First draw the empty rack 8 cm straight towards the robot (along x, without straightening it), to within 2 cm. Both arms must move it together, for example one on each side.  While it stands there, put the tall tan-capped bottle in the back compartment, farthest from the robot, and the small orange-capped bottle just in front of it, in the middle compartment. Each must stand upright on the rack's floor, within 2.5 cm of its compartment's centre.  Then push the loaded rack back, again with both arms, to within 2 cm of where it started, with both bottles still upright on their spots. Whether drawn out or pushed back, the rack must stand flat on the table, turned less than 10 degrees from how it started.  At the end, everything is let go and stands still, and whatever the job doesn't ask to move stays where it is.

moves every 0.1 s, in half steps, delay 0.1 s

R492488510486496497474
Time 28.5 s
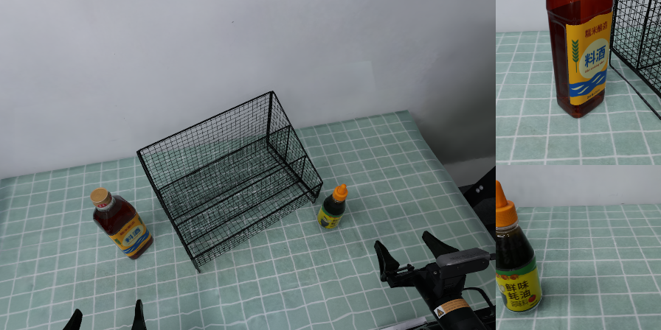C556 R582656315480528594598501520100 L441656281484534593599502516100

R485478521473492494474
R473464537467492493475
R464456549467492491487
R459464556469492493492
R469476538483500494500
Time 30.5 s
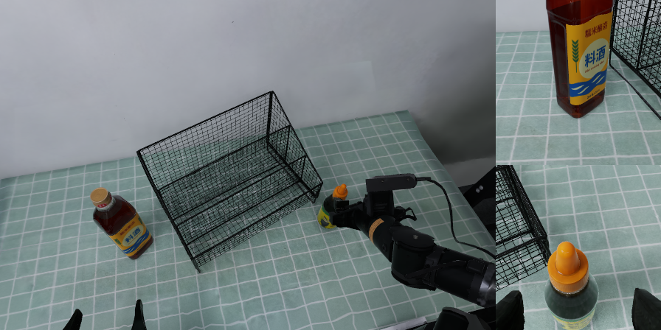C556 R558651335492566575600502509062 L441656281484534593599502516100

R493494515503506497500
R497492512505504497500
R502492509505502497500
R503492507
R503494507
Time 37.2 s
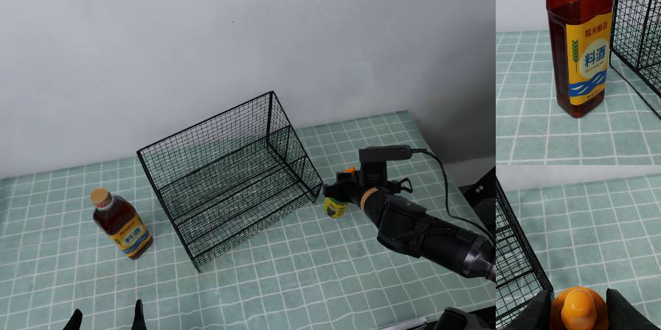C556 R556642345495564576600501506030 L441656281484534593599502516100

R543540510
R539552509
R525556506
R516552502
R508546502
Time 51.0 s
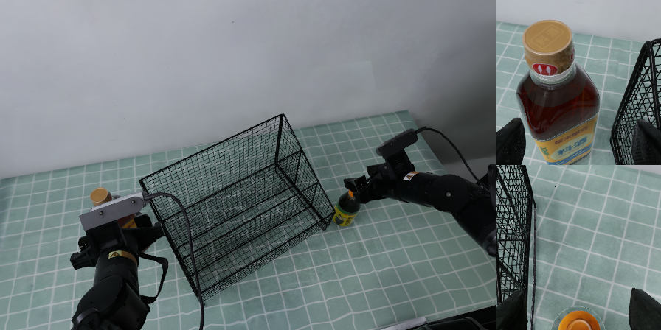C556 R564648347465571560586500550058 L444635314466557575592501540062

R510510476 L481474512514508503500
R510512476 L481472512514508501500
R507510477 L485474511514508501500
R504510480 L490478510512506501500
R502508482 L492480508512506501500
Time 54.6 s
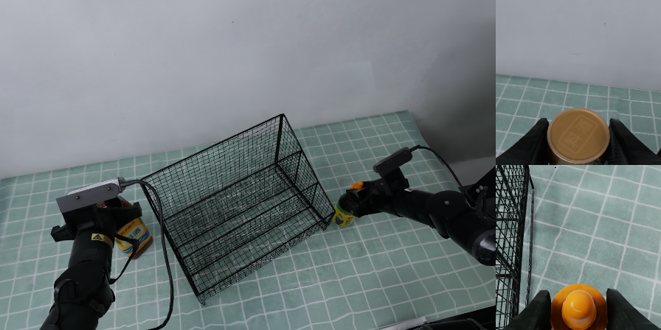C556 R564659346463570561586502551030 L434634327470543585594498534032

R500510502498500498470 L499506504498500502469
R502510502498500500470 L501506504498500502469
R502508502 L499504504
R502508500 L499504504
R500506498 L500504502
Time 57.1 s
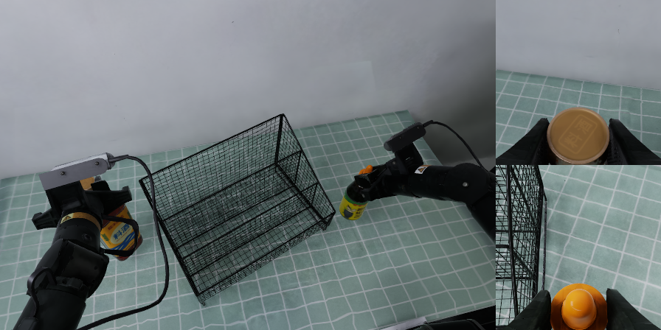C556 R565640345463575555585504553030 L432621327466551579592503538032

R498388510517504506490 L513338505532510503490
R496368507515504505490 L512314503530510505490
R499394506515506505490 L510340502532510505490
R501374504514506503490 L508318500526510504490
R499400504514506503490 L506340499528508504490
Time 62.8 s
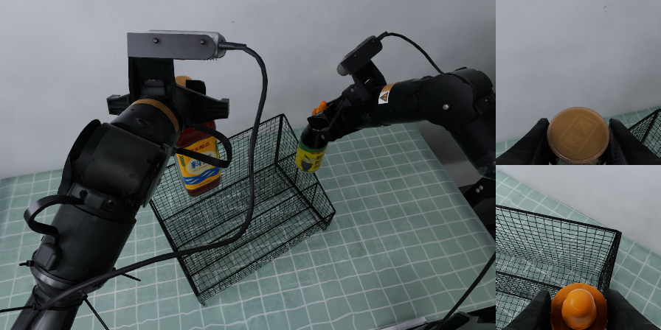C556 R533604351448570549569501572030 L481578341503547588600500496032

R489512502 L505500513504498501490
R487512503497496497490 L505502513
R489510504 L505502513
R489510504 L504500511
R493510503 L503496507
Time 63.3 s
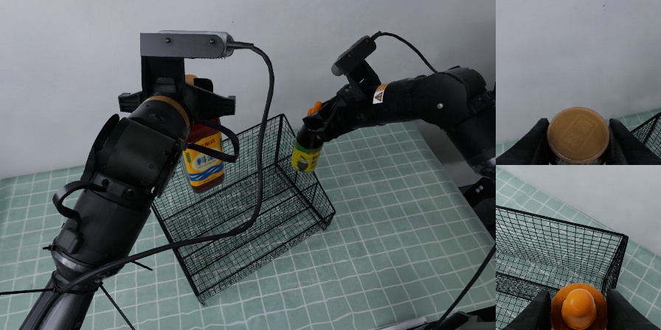C556 R531604351447570548568501574030 L483581344502547588600500497032

R497512503 L500490502
R499512504 L498490498
R499512504 L497490497
R500512502 L497490497
R500512502 L497490497
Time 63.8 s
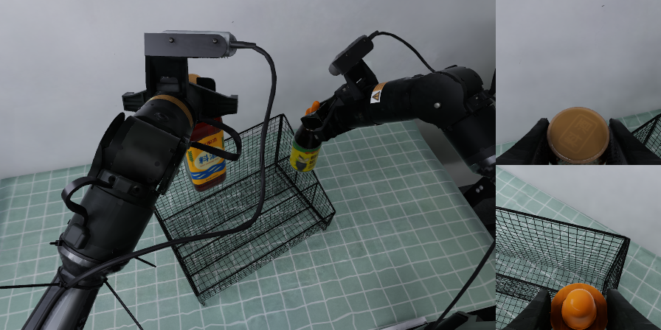C556 R531605352447570548568501574030 L483581344503547588600500497032

R500508500 L497492497
R500504500 L497492495
L499494496
L499496496
L499498496
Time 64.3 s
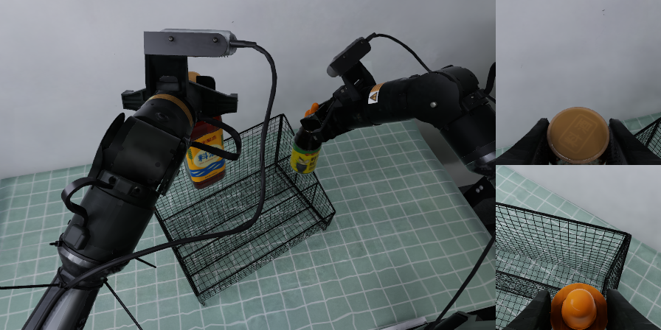C556 R531606352448571547567501574030 L483580345502546589600501497032

hold
hold
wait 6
L508502510
L518504518
L530514529
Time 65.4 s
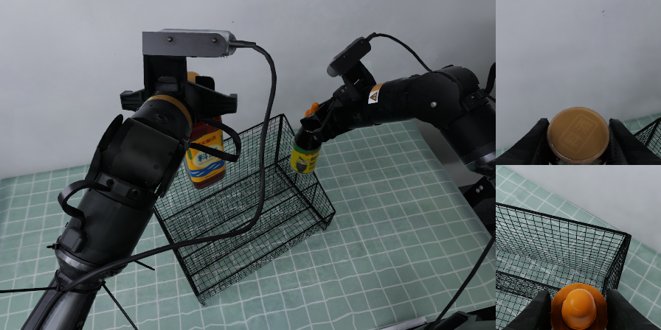C556 R531606352448571547567501574030 L483579344502545589600501497032

L539528535
L538552533
L536566531
L527576525
L520582521
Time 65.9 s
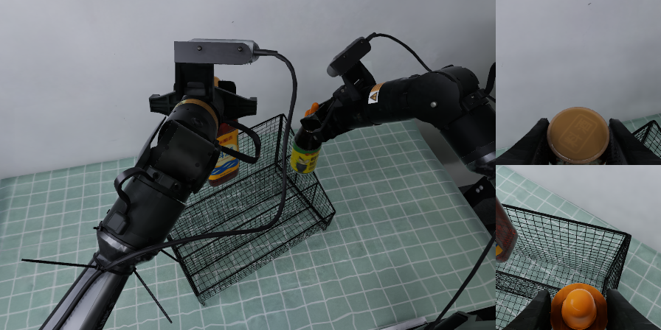C556 R531606352448571547567501574030 L491589350503545589600500497032

L513584515
L506578510
L501570504
L499566504
L498560502
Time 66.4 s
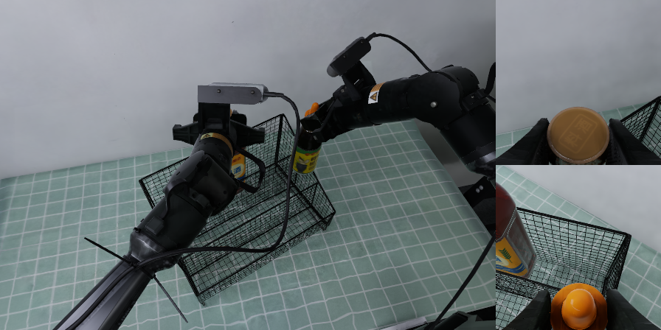C556 R531606352448571547567501574030 L493607352502547588600501497032

L496552501
L492542500
L490522500502494500490
L488516499502492500490
L485516501502492502490
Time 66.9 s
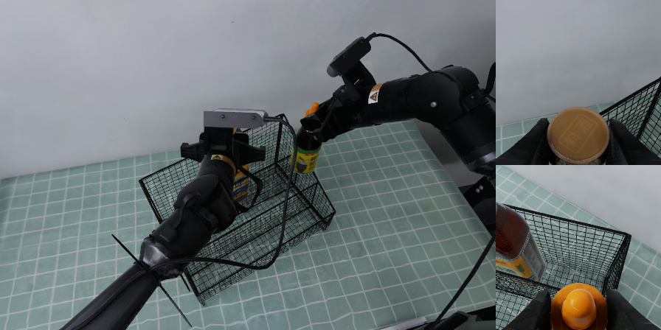C556 R531606352448571547567501574030 L494618353504545589600499496032

L484520500500492502490
L482522500499492504490
L481522502497492503490
L481520502497492503490
L479520501497490503490
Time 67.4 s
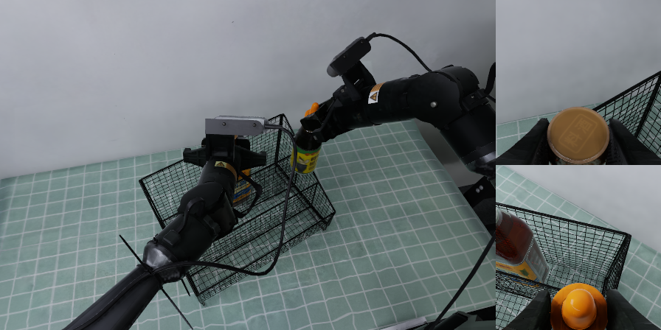C556 R531606352448571547567501574030 L495621352506544590600499494032

L477520503499490504490
L477516503499488506490
L477512503497488505490
L474508504497488505490
L475506503497488505490
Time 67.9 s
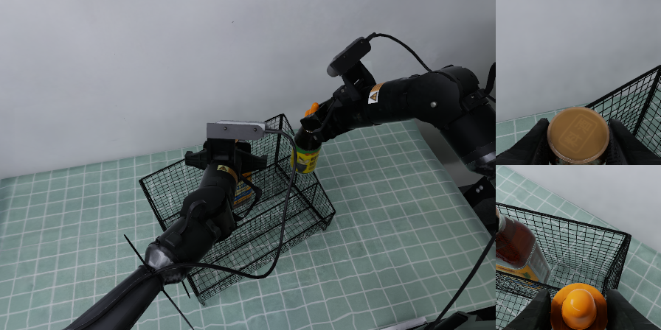C556 R531606352448571547567501574030 L495623352507543590600498493032

L475506503497488505490
L475506503497488505490
L475506503497488503490
L479502503499490504490
L485500503500494502490
L491500502
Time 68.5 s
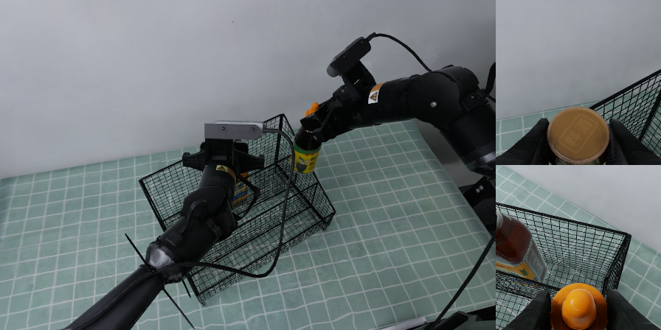C556 R531606352448571547567501574030 L493624352502544590600500498032

hold
hold
hold
L500500500500500500523
L500500500500500500523
L500502500500500500519
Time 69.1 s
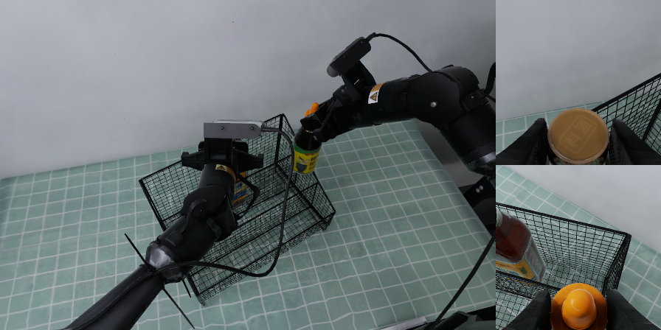C556 R531606352448571547567501574030 L493620353502542591600499498043

L498538498491500504500
L498558498487498505500
L500556498487498505500
L500546498489498502500
L497508475494496501500
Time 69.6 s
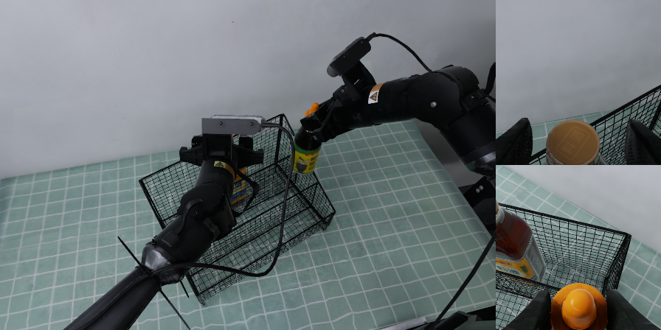C556 R531606352448571547567501574030 L493620353502542591600500497054

L495474452496494501500
L496466456
L481484449496488499494
L472508440492482498494
L466526433488478497494
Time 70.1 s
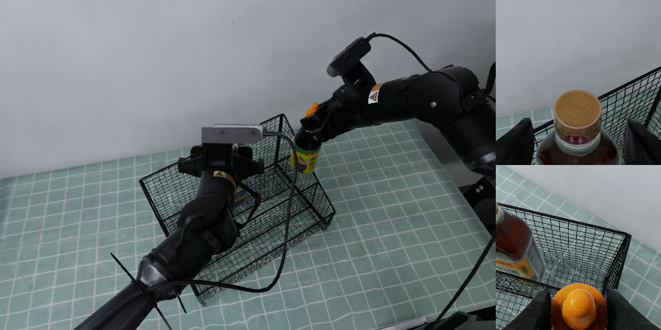C556 R531606352448571547567501574030 L492620344498546589600501501049

L462532432486476497500
R477510491 L459536435486476497500
R453522481 L459538435487476495500
R440538474 L457540437487474495500
R440552474 L457540437487474495500
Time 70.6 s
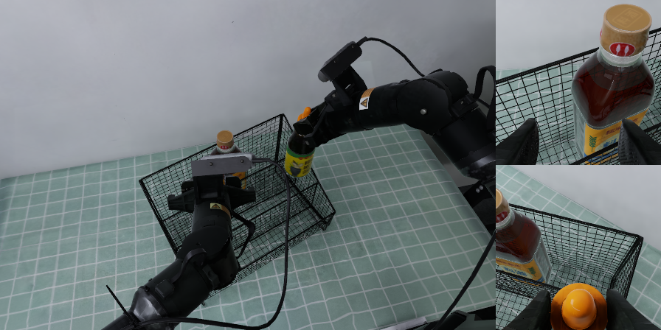C556 R526608349448571546567501574030 L486629332487555583599502514046

R446560477 L457540437487474495500
R451560479 L457540437489474493500
R453558479 L457540437489474493500
R454558477 L457540437489474493500
R456562478 L459540437489474493500
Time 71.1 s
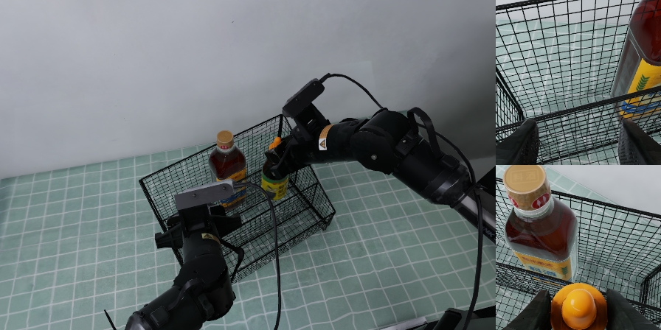C556 R515621343448572546567501574030 L478639320476563574595502530046

R455566480 L459540437489474493500
R457568482 L459542435489474493500
R459570483 L459542435491476494500
R474544490 L471524457495482495500
R477542491 L481508477498488498500
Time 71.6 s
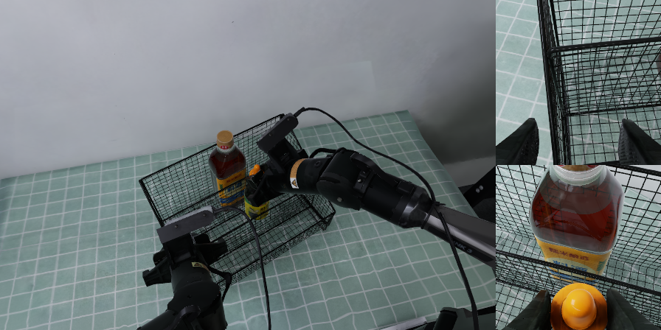C556 R505636337449573546568501573030 L470649307467571563589502545046

R479540491 L492496492500494498500
R479542491 L493494494
R485532493 L493494494
R491526496 L493494496
R492524498 L495496497
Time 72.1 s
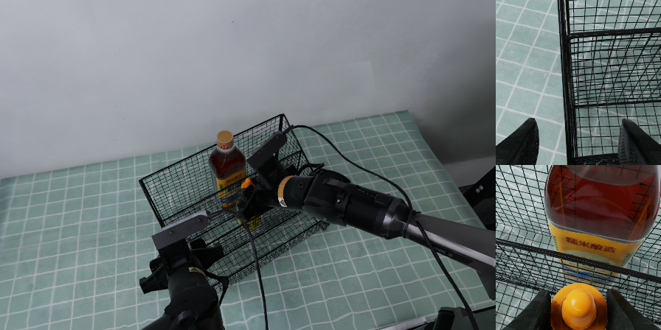C556 R502643336449572547568501573030 L469649306467571562589501546046

R494524499 L497498497
R495524497
R497520497
R497520497
R497520497
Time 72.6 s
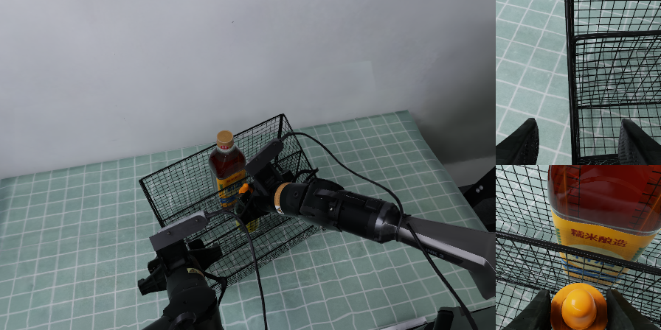C556 R501647335449572547569501573030 L469649305466571562588501547046

R497520497
R498514498
R498508498
R500504498
R500504498
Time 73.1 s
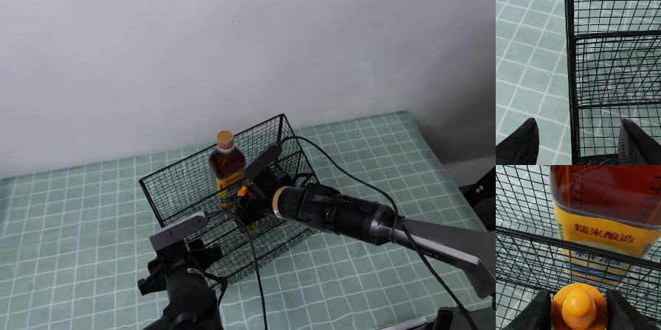C556 R500649335449571548569501573030 L469649305466571562588501547046

R502504498
R502504498
R502504498
R502504498
R502504498
R502504498
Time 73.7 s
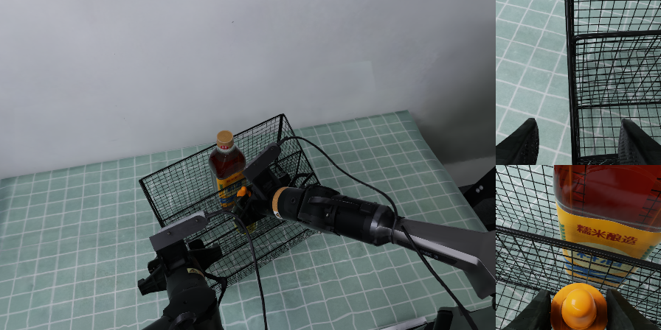C556 R500649335448571548568500573030 L469649305466571562588501547046

R504504499
R504504499
R504504499
R502504500498500500514
R502504500498500500513
R502502500498500500511
R502504498
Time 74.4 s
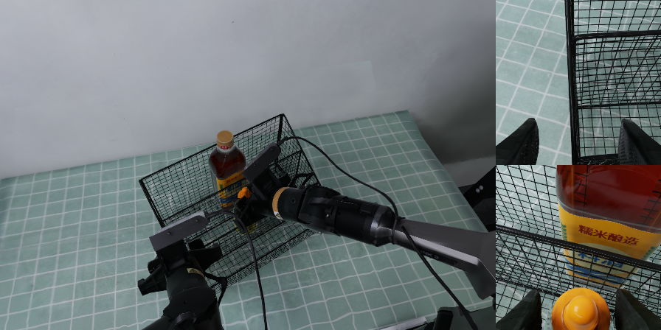C556 R500649335448571548567500574042 L469649305466571562588501547046

R502504498
hold
R515478489
R528452478
R550454480498502498500
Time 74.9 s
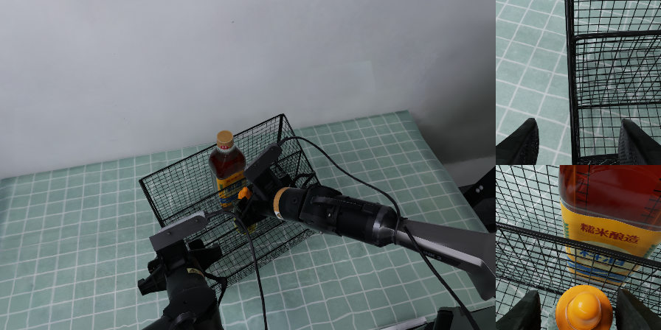C556 R501647334447571547567501574042 L469649305466571562588501547046

R564470488498504498500
R571494502499508496500
R578510516497512495500
R575516529497514495500
R570516534497514497500
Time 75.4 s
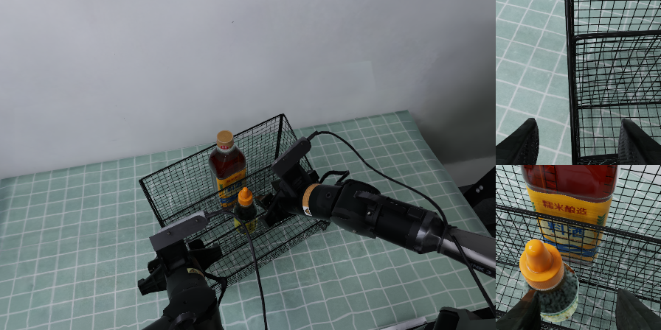C556 R514642334450571549570500571042 L469649305466571562588501547046

R565514539498514500500
R562512545500514500500
R559510546502516500500
R559510548502516500500
R554510543502516502500
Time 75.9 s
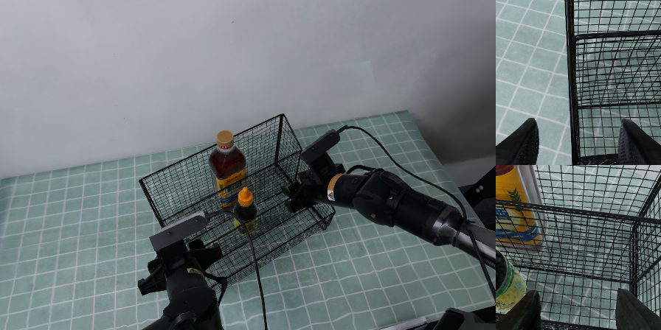C556 R528645342457573554578500563042 L469649305466571562588501547046

R547508535502512502500
R540506530502510502500
R525502518502506500500
R519502515502506500500
R519504515500506502500
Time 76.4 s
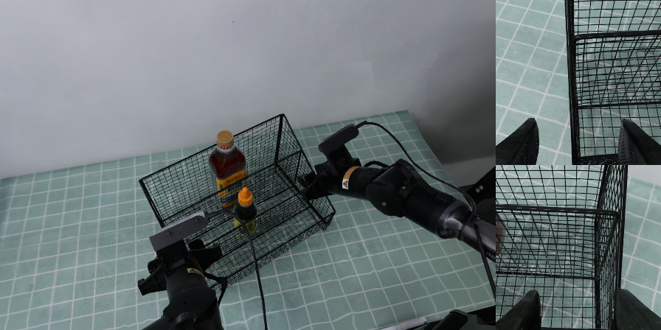C556 R536647348461572557583501556042 L469649305466571562588501547046

R521504517500506502500
R517504514502506500500
R515504514
R515506514500504500500
R517506514500506500500
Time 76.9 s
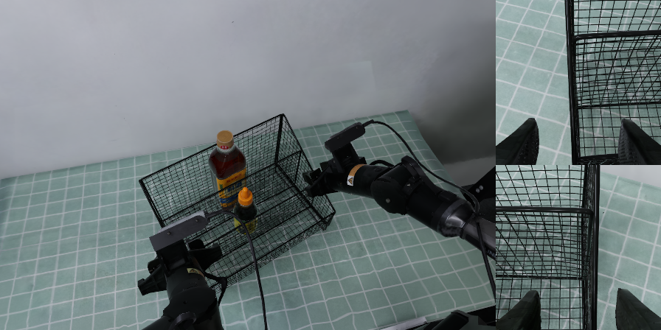C556 R540648351462572559585501553042 L469649305466571562588501547046

R512506511
R506506508
R503506505
R503506505
R502506502
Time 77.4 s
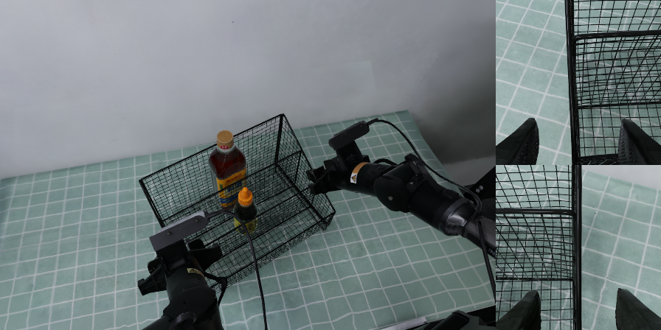C556 R542648352463571559585501552042 L469649305466571562588501547046

R502506502
R500506502
R500504502
hold
hold
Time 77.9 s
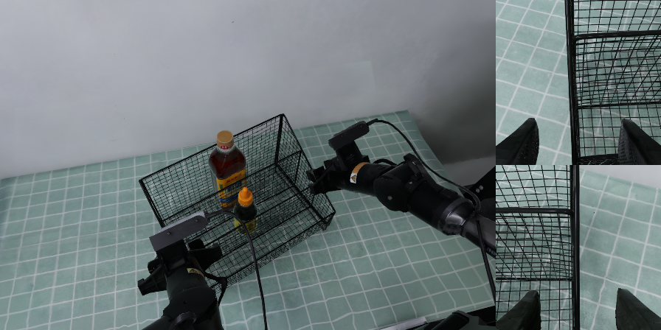C556 R542648352463572559585501552042 L469649305466571562588501547046

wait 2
R492516517 L490514516503496503500
R483532531 L481528531509490504500
R479536536 L479536536509490504500
R478528536 L483536537509492504500
R482514527 L489526528505496503500
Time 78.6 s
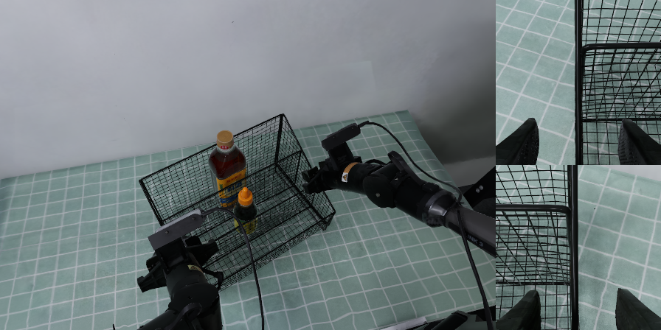C556 R540655356464573558586501552042 L466652309462568563586501552046

R485504519 L495520521
R491496512503500503460 L497514514502500502460
R492492506503498503460 L500510508500500502460
R495492505504498501472 L501508506500500500470
R495492505502498500492 L501506504500500500490
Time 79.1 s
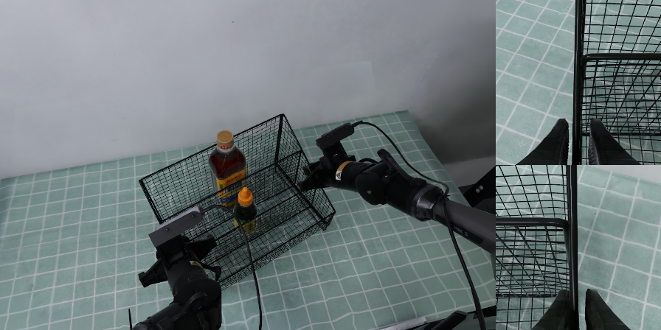C556 R538657358464572559586501552005 L465654312460566564585500553007

R497492503 L503506505
R497492503 L501508504
R497492503 L501506504
R496492507 L502504509
R496490509 L502504511
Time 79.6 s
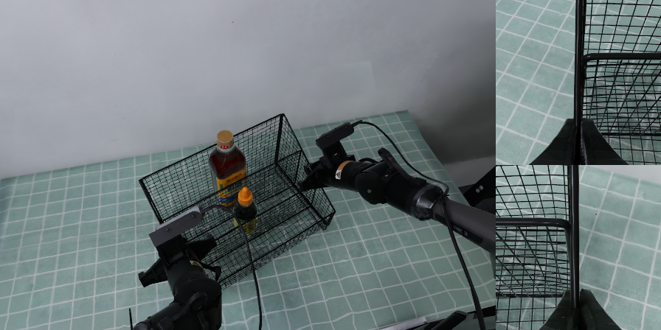C556 R538657359464573558585501552002 L464654312459565564585501553002

R495488513 L499500514
R494486517 L498500518
R495488521 L499500522
R494488525 L501500525
R494488527 L501500525
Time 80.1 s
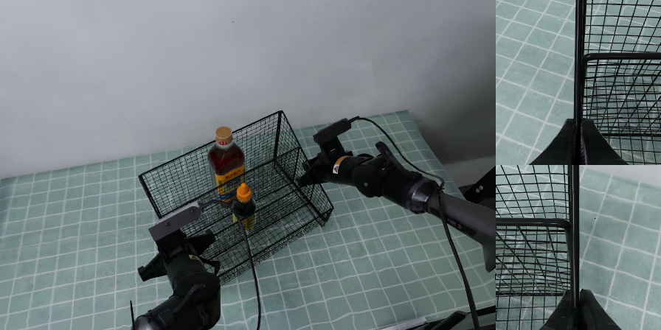C556 R537657362464573558585501552002 L464654315459565564585501553002

R494488527 L500500527
R492488527 L500500527
R494488527 L500500527
R494488527 L500500527
R494488527 L498500526
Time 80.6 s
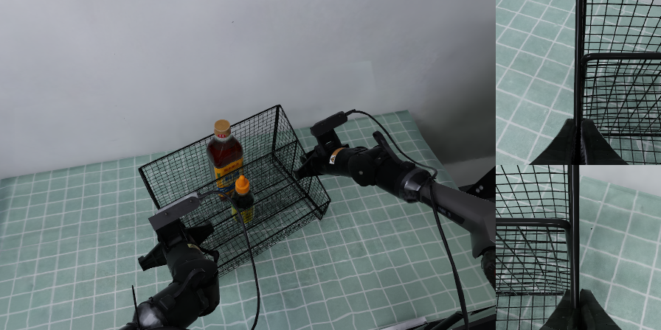C556 R536657366464574557585501552002 L463654319459565564585501553002

R493488529 L500500527
R493488529 L498500526
R493488529 L498500526
R494488527 L498500526
R493490529503500503498 L500500527498498500499
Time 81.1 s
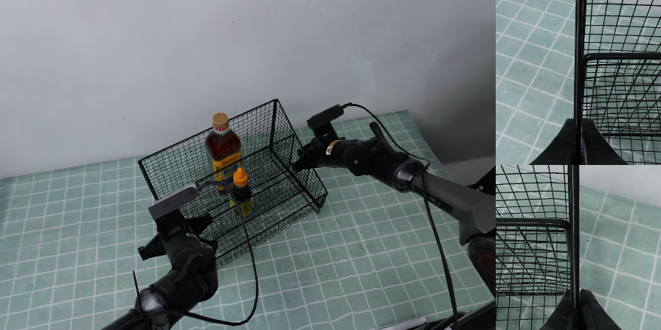C556 R535657371464574557585501553002 L462655324459565564584501554002

R494490527 L500500527
R495490521 L502500519
R496492518 L502502517
R494494517 L502504517
R494494519 L500506518
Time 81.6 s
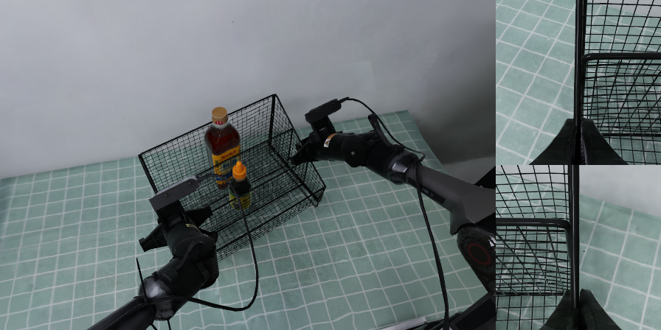C556 R535657375463573557585501553002 L461655328458565563584501554002

R494496519 L500506518
R496498518 L500506516
R497496514503500503524 L501506513498500498525
R498496508503500503524 L502506509498500498525
R499498504502500500516 L503502505500500500516
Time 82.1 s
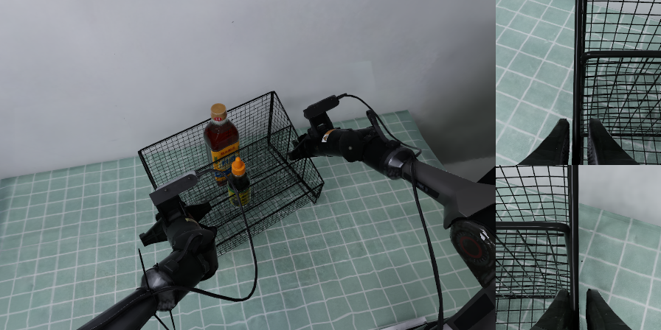C556 R534657378463572558585501553016 L461656330458566563584501554017

L502492500
L502490500
R501504496 L502490500
R501504496 L500490500
R500504498 L500490500
R500504498 L500492500
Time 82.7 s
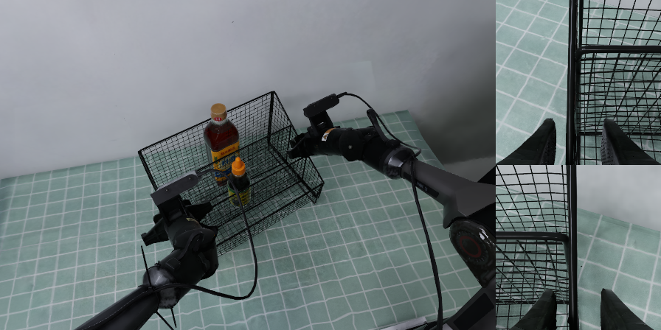C556 R533656379462572559585501553025 L461657331459566563584501555026

R500504498 L500494500
R500504498 L500496500
hold
hold
hold
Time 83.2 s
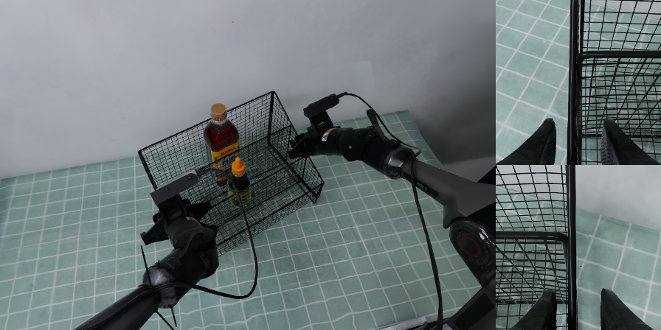C556 R533656379462572559585501553025 L461656331458565563584501555026

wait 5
R507482487502500502510 L509482486500502500510
R516464475503502503510 L519464471500504500510
R522430466509504506515 L525436461504514501515
R524402464516508510510 L526420459507520504511
R523388470524512514510 L521414464509528506510
R520386474527516516506 L515418471510532508505
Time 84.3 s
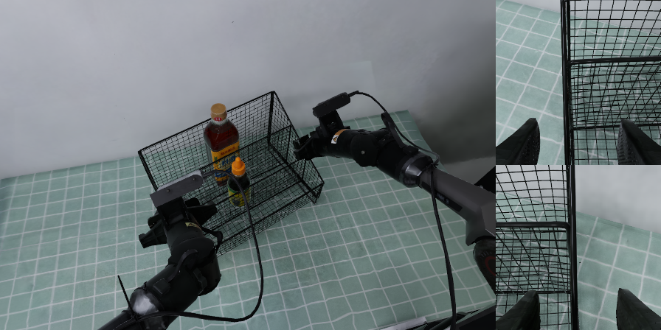C556 R537647373462568563586501551044 L466644325464562569588499547046

R511420486522512513500 L506452481505522505500
R503452495512506509500 L502486490501512504500
R500478498507500504500 L503508497498506502500
R500486498 L505514497
R500484498 L505512497
